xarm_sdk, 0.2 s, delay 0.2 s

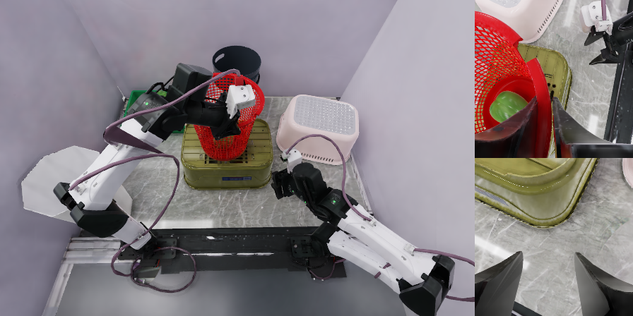R 206 -167 151, 73 36 -58, 44 -90 -1, 60. L 258 -10 386, 27 -81 -52, -96 -25 -10, 15. Camera -124 7 864, 51 -3 -86, -2 -100 2
right.set_servo_cartesian([206.5, -166.9, 151.0, -179.2, -54.7, 25.5])
right.set_gripper_position(567)
left.set_servo_cartesian([258.1, -10.4, 386.4, -168.6, -58.2, -85.3])
left.set_gripper_position(145)

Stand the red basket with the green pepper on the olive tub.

right.set_servo_cartesian([206.3, -167.0, 150.9, -179.2, -54.7, 25.5])
right.set_gripper_position(569)
left.set_servo_cartesian([257.9, -17.3, 380.7, -165.5, -60.1, -88.6])
left.set_gripper_position(0)
